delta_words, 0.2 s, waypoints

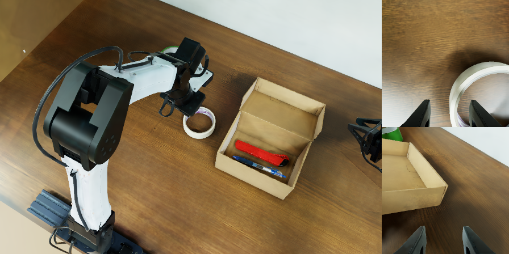R 412 709 382, -55 37 75, 83 14 54, 33. L -9 765 472, 16 96 23, 81 0 -58, 34. Camera 811, 0 88 47, 100 0 0

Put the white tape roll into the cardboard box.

R right 0 tipaway 0 open 1 L left 1 down 21 near 6 tipnear 2 tipleft 1 open 1
